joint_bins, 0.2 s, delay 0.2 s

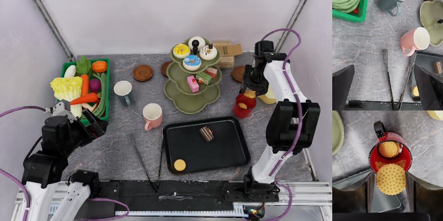R joints -4 102 88 -55 5 9, 381 -334 148, 35 -9 -93, -24 -97 0, 46. L joints -9 26 47 -55 -3 -34, 176 267 230, 83 -8 -55, 22 -87 45, 92. Camera -167 -26 940, 50 5 -86, 2 -100 -5

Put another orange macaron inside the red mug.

128 130 117 142 128 128 81 128 128 128 128 128 128 253
